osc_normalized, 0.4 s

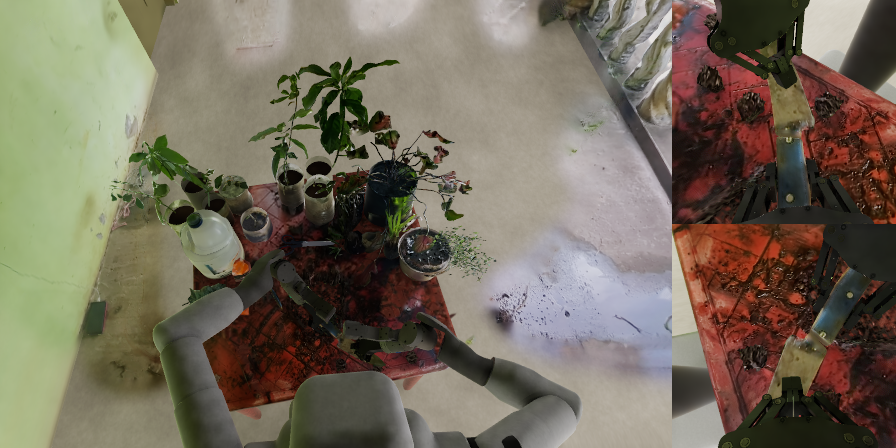R 281 -23 82, 9 61 -79, 99 -15 0, 0. L 344 42 67, -48 -52 -71, -73 68 0, 28. Camera 54 24 1228, 49 -1 -87, -4 -100 -1

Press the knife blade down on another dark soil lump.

[0.013, -0.015, 0.001, 0.001, -0.004, -0.002, 1.00, 0.011, -0.011, 0.000, 0.003, -0.001, -0.006, 1.00]
